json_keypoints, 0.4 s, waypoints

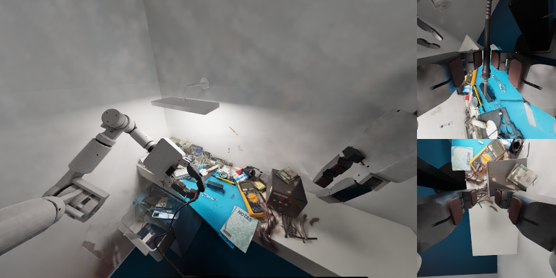R 316 -396 227, 14 20 -97, 84 -54 1, 54. L 374 27 132, -41 -76 -50, -26 62 -74, 25. Base. Camera 53 -1 580, 87 -1 -50, 0 -100 0
{"right": {"points": [299.0, -420.8, 343.6, 284.6, -376.5, 227.1, 346.4, -416.2, 227.5]}, "left": {"points": [423.4, 118.9, 192.1, 368.7, 41.4, 115.2, 380.2, 13.5, 148.3]}, "base": [0.0, 0.0, 0.000]}

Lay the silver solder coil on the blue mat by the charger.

{"right": {"points": [290.2, -440.9, 348.8, 271.9, -396.0, 232.2, 339.0, -436.6, 232.4]}, "left": {"points": [430.8, 97.4, 192.2, 373.9, 21.5, 115.4, 384.7, -6.6, 148.1]}, "base": [0.0, 0.0, -0.001]}
